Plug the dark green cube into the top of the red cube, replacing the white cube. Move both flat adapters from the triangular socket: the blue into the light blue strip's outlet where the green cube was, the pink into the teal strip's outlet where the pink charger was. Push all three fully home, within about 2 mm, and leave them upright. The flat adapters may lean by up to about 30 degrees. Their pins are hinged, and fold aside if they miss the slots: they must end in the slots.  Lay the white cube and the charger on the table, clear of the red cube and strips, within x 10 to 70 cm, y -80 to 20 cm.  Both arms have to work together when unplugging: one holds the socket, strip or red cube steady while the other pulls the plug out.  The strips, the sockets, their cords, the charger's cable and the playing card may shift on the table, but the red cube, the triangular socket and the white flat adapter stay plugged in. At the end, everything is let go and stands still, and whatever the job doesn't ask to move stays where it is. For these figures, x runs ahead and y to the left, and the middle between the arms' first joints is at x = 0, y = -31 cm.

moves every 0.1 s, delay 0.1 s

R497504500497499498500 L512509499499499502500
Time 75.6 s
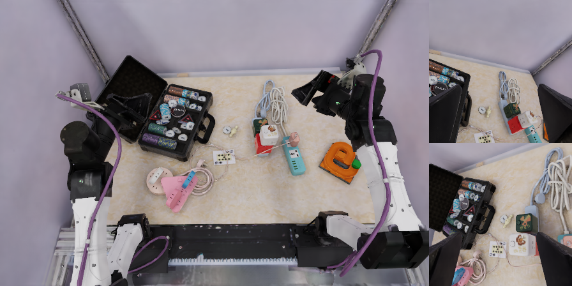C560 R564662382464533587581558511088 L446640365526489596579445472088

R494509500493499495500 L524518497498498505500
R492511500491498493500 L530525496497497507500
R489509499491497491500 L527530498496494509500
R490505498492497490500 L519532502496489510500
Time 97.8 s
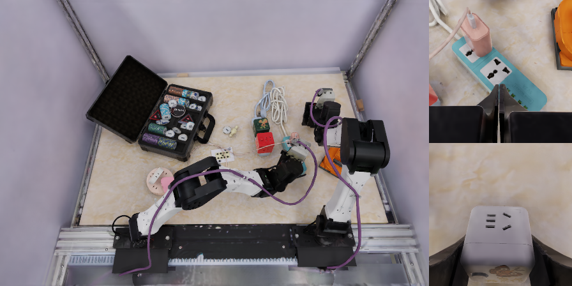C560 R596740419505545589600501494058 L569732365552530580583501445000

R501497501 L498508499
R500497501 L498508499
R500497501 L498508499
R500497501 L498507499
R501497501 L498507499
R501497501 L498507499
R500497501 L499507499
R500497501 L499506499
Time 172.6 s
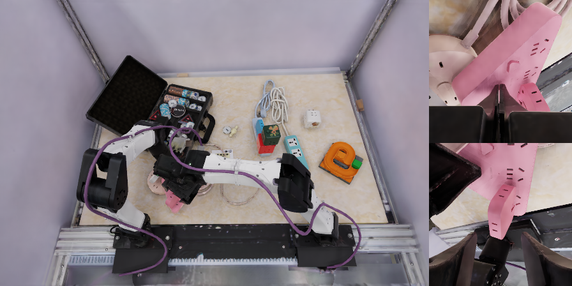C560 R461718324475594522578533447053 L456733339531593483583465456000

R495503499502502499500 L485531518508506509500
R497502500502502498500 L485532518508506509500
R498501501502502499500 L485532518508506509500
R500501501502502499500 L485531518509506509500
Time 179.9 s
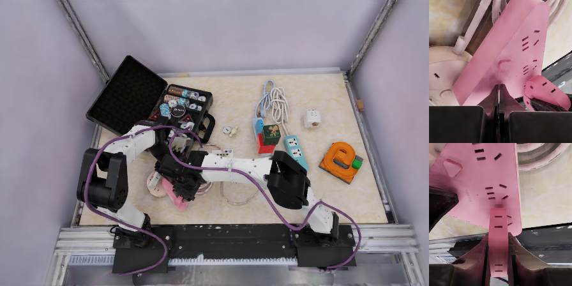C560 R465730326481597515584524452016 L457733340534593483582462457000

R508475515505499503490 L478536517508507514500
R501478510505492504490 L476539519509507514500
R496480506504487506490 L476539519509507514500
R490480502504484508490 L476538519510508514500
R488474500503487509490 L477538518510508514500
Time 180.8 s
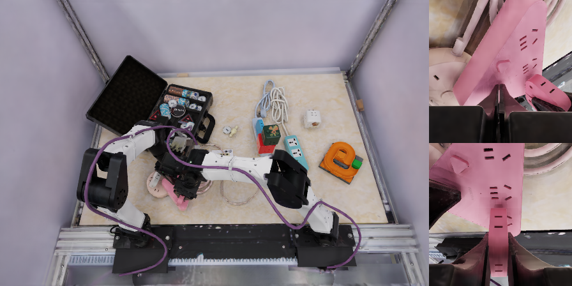C560 R466730326479597515590525465016 L457733340534592484582462457000

R484457498501497514490 L476538518510508514500
R484457498500497514490 L476538519510508514500
R484455498500497514490 L476538518510508514500
R483452498500497515490 L476538518510508514500
R482449497501497516490 L476538518510508514500
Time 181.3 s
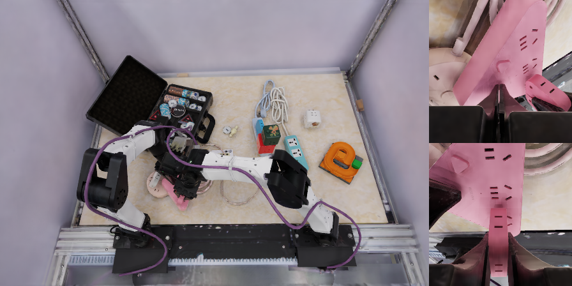C560 R466730326479597515590525465016 L457733340534592484582462457000

R481446497501497517490 L476538518510508514500
R481446497501497517490 L476538518510508514500
R481448497501497516490 L477538518510508514500
R481459497500498514490 L477538519510508514500
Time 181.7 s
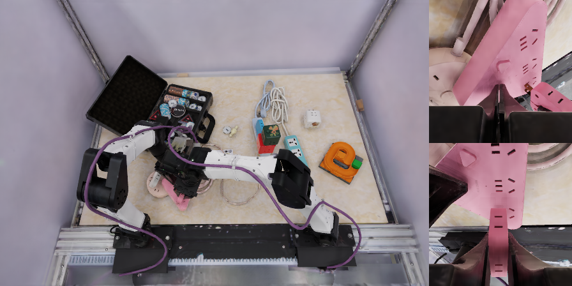C560 R465725327475596516590529466016 L457733340534592484582462457000

R483471496499497511490 L477538519510508514500
R486478495499497509490 L476538519510508514500
R486478494499497509490 L476538519510508514500
R487479494499497509490 L476538519510508514500
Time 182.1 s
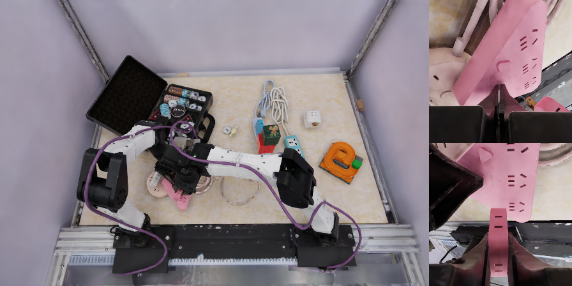C560 R464721328472595516588532465016 L457733340534592483582462457000

R489482496500498508490 L476538519510508514500
R491485497501498506490 L476538519510508515500
R494492498501499503490 L476538519510508514500
R497499498 L476538519510508514500
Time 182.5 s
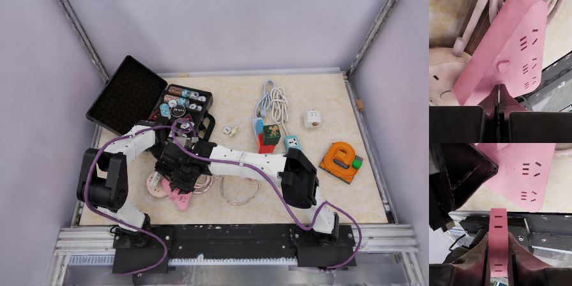C560 R461716327465592515586538467016 L457733340534592483582462457000

R500503498 L476538519510508514500
R501505499 L477538519510508515500
R502505500 L477538519510508515500
R502505500 L476538519510508514500
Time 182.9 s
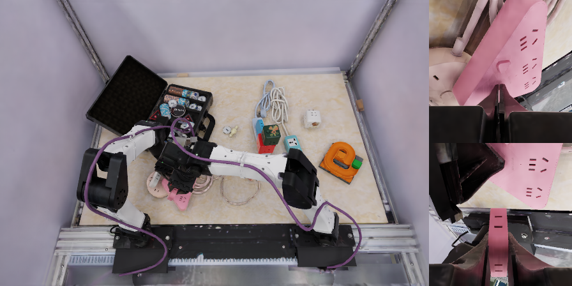C560 R460715327464592515586539467016 L457733340534592483582462457000

R502505500 L476538519510508514500
R502505500 L476538519510508514500
R502505500 L476538519510508514500
R502505500 L476538519510508514500
R502505500 L476538519510508514500
R502505500 L476538519510508515500
R502505500 L476538519510508515500
R502505500 L476538519510508514500
R502504500 L476537519510508514500
R501504500 L476538519510508514500
R501504500 L476538519510508514500
R501504500 L476538519510508515500
R501504500 L476538519510508515500
R510509506500503496490 L476538519510508514500
R516513510500506494490 L476538519510508514500
R521516513500507492490 L476537519510508514500
R518511513500507494490 L476538519510508515500
R515506514500507495490 L476538519510508515500
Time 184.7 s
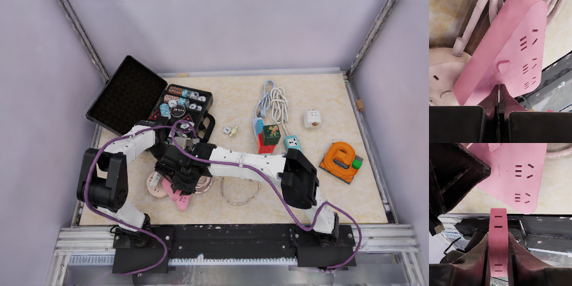C560 R464719327469594516588535466016 L457733340534592483582462457000

R514505513500507496490 L476538519510508514500
R514505513500507496490 L476537519510508514500
R514505512500507496490 L476537519510508514500
R513504511500507496490 L476537519510508514500
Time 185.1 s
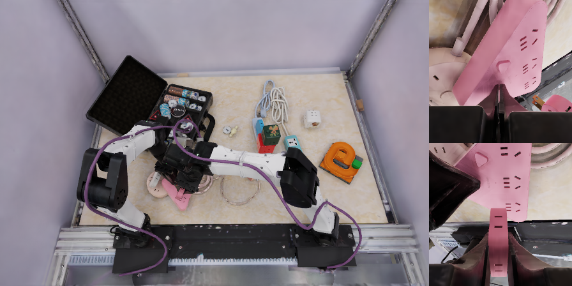C560 R467721329473595517587531463016 L457733339534592483582462457000

R512503511500506496490 L476538519510508514500
R512503510500506497490 L476537519510508514500
R512503510500506497490 L476537519510508515500
R510503509499505498490 L476538519510508514500
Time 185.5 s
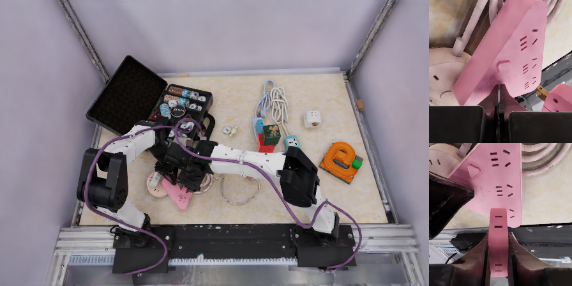C560 R469722331477596518587529460016 L457733339534592483582462457000

R507500508500504498490 L476537519510508514500
R505499507500504499490 L476537519510508514500
R505499506500503499490 L477537519510508514500
R504498506500503500490 L476538519510508515500
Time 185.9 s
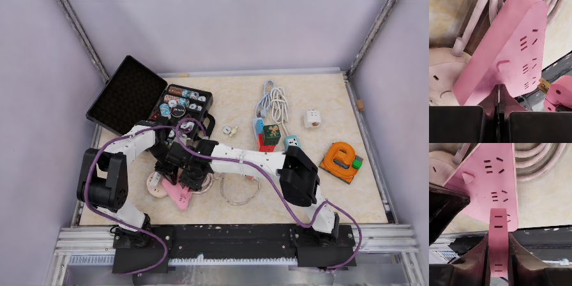C560 R470723332479596519587527459016 L457733339534592483582462457000

R503498506500503500490 L476537519510508515500
R503498505 L476537519510508514500
R503498503 L476537519510508514500
R502498502 L476538519510508514500
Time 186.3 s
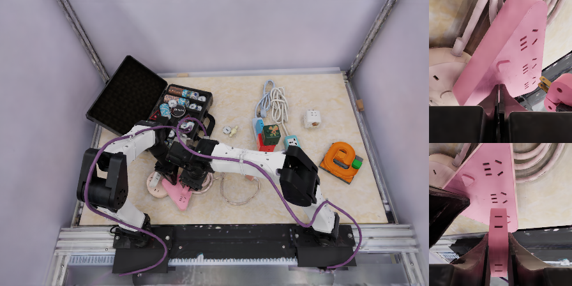C560 R471723333479596519586527458016 L457733339534592483582462457000

R501498501 L476538519510508514500
L476538519510508514500
R500498499 L476537519510508514500
R500498499 L476538519510508514500
R500498499 L476537519510508514500
R500498499 L477537519510508514500
R500498499 L477538519510508515500
R500498500 L477538519510508514500
R499497499 L476537519510508514500
R499497499 L476537520510508514500
R499497500 L476538519510508515500
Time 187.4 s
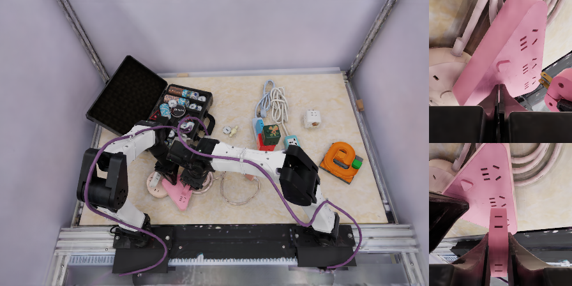C560 R472723333480596519586526456016 L457733339534592483582462457000

R499497500 L476538519510508515500
R499497500 L476537519510508514500
R499497500 L476537520510508514500
R499498500 L476537519510508514500
L476537519510508515500
L476538519510508515500
L476537519510508514500
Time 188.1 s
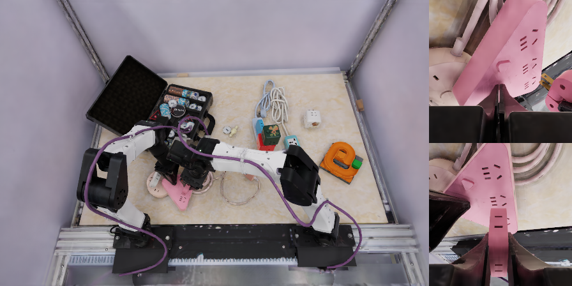C560 R472723333480596519586527456016 L457733339534592483582462457000

L476537519510508514500
R513498504500497499490 L476537520510508514500
R528496509500495498490 L476538519510508515500
R541495513500493497490 L476537519510508514500
R532495512500493498490 L476537519510508514500
R531496512499492498490 L476537520510508514500
R532500509498490497490 L476538519510508515500
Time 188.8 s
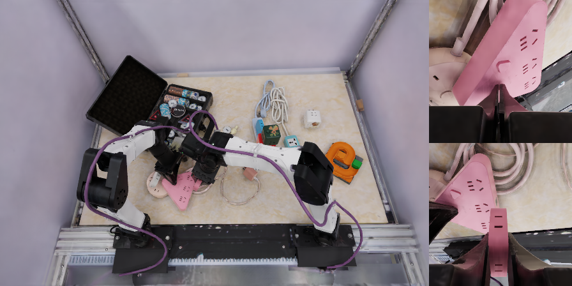C560 R482720338481596520587526459016 L457733339534592483582462457000

R541504506497488496490 L476537519510508514500
R532503504497490497490 L476537519510508514500
R533500507498490497490 L480531517509507513500
R533499507498489497490 L484524514508507511500
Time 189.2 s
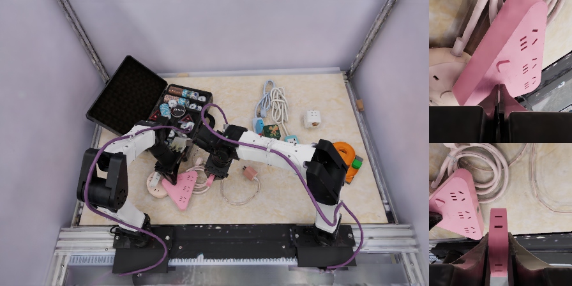C560 R493719341483597519591523464016 L457733339534592483582462457000

R541502506497487496490 L487518512507506509500
R533503503497489497490 L487519511506505509500
R535502505497489497490 L490513509504505508500
R536502505497488496490 L494507505503504506500
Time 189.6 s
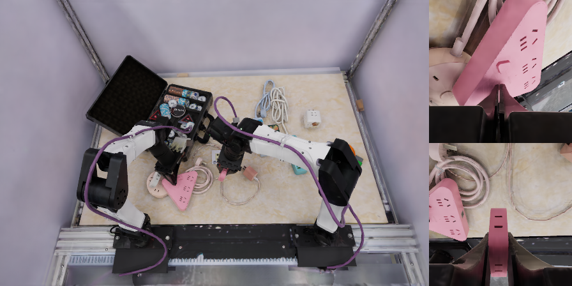C560 R503717345484597518593521471016 L457733339534592483582462457000

R541502505496487495490 L497502502501503504500
R532502502496489496490 L497501502501503504500
R534502504496489496490 L496494503501502504500
R536503503496488496490 L495487503501502504500
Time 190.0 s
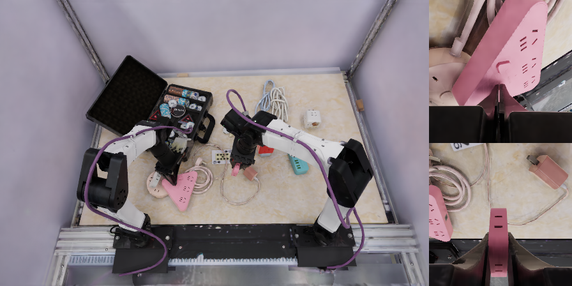C560 R514715349486597518596518477016 L457733339533593483582462456000

R542503504496487496490 L495480504502502503500
R533503502496489497490 L497481503502502502500
R534502504496489497490 L498478502
R535503504496488496490 L497475501
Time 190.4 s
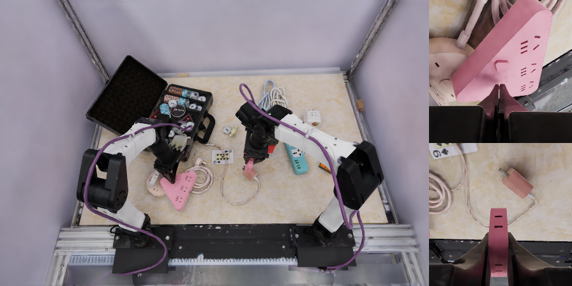C560 R525714352488598517597515483016 L456730340530594483583466455000

R541503504495487496490 L498471501
R533504502495489496490 L498476501
R534503504496489497490 L498475499
R534504505496488497490 L497474498
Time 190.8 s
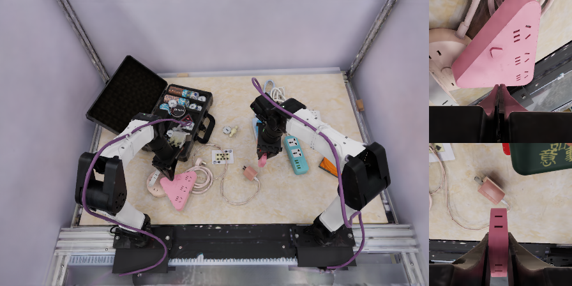C560 R536713356490598515599512489016 L456725340530594484583466455000

R539503508496487497490 L497471499
R531504506496490497490 L497476500
R530504508496489497490 L497475499
R529504511496488498490 L496475498
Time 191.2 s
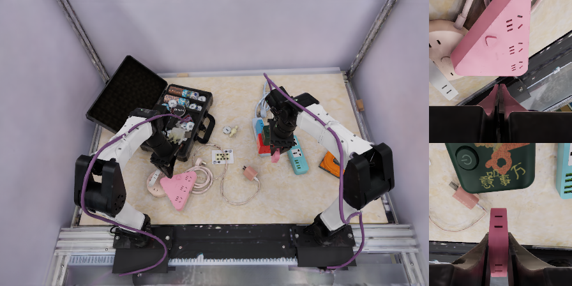C560 R547713359493599514600508496016 L456719341530594484582466454000

R535503517496487498490 L496471499
R527503516497490499490 L496476499
R526505520497490499490 L497483498
R525509521495489498490 L497489497
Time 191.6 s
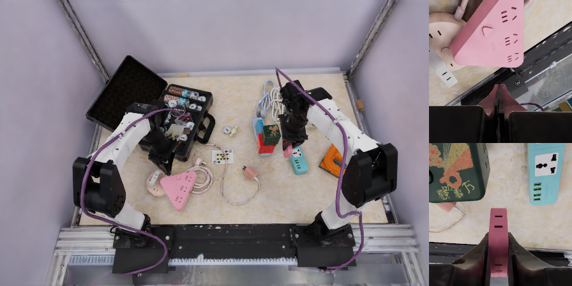C560 R558712363495599515600505502016 L455713341530594484582466454000

R530510526495488498490 L498492499
R524510521495491499490 L498492501
R522512523496490499490 L498492501
R520513526496490499490 L498493502
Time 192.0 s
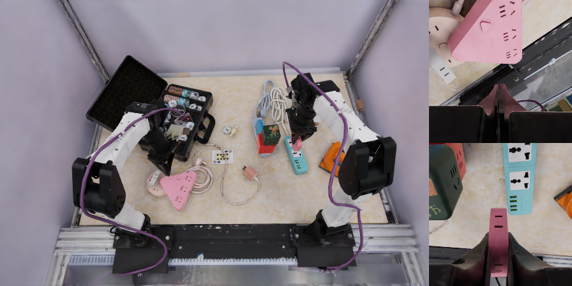C560 R567712370496599513600503508016 L455712340529594483582466454000

R516513527496491499490 L499496500
R511517532496493500490 L499498500
R507519530496495500490
R502518529496495501490
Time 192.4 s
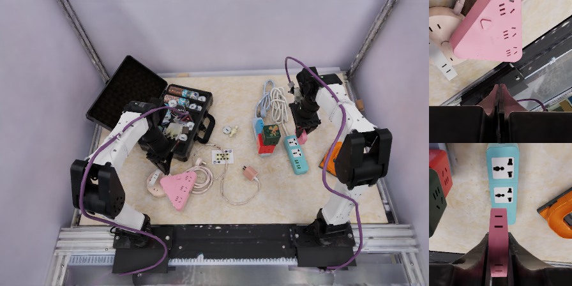C560 R572714378497599513599501514016 L455711340530594484582466453000

R499521525496496501490
R499521520496497501490
R499520517496498501490
R499518514497498501490
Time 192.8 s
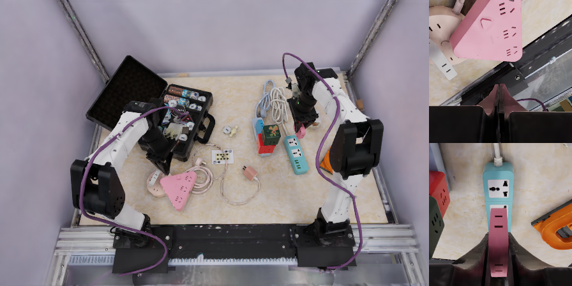C560 R572717385498599512599501516016 L455711340530594484582466453000

R500518510497499501490
R501519506497499502490
R502520505
R501523504498499502490
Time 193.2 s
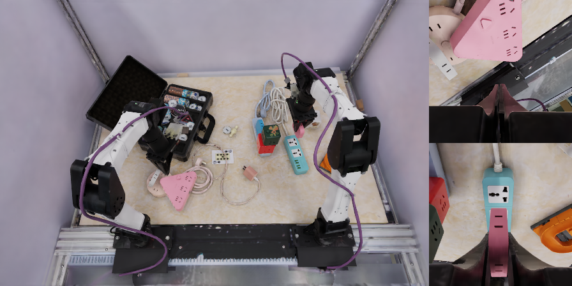C560 R572718387498599512599500517016 L455711340530594484582466453000

R501526502497499501490
R500525501496498501490
R500520502497499502490
R500517503498499502490
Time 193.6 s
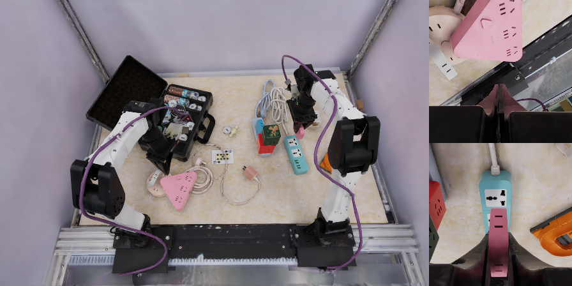C560 R573721387498599512599500516016 L455711340530594484582466453000

R500517502497499502490
R500516501497499501490
R500515501497499501490
R499514501497499501490
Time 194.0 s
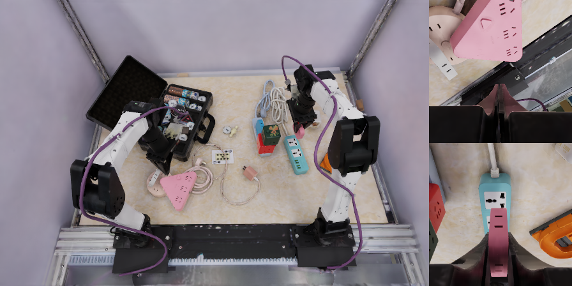C560 R573722387498599512599500517016 L455711340530594484582466453000

R499512499496499501490
R499507499
R499502499
R499498500
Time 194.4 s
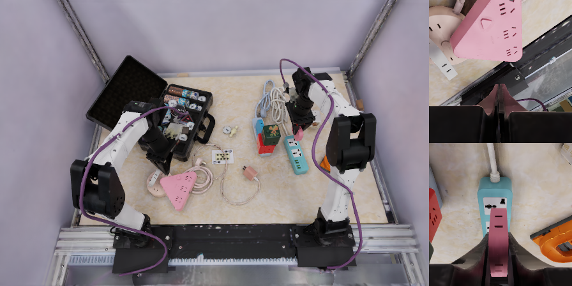C560 R572726387498600509598501518016 L455711340530594484582466453000

R499497500
R499497500
R500497500
R500497500
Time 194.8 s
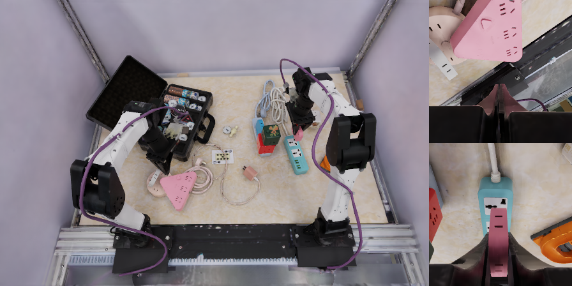C560 R572726387497600509598502518016 L455711340530594484582466453000

R500497500
R500497500
R500497500
R500497500
R500498501
R500498502
R500498502
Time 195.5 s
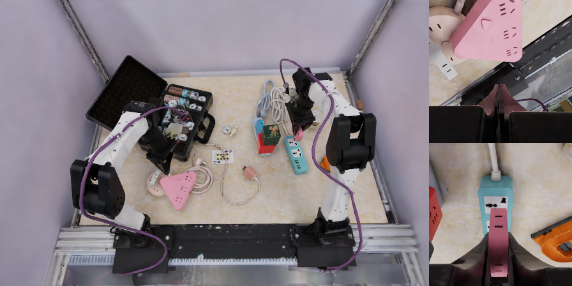C560 R572726387497600508598502518016 L455711340530594484582466453000

R500498501
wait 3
R501503499
R502506498
R503509497
R503512497
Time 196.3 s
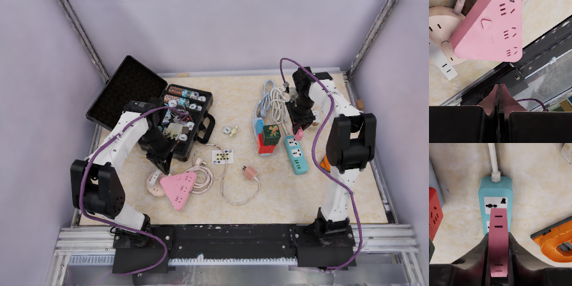C560 R572725387497600509598502518016 L455711340530594484582466453000

R504513496
R503512498
R503509499
R501506500
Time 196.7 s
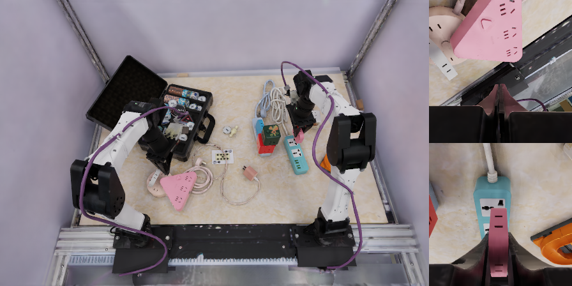C560 R574728386497600507599502517016 L455711340530594484582466453000

R501503500
R500503500
R500503499
R500502499
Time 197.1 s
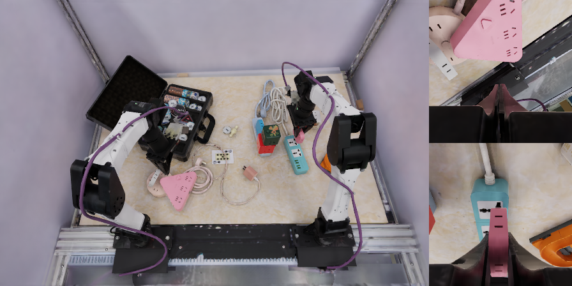C560 R574729387497600508599502516016 L455711340530594484582466453000

R500501499
hold
R500498501
R500497500
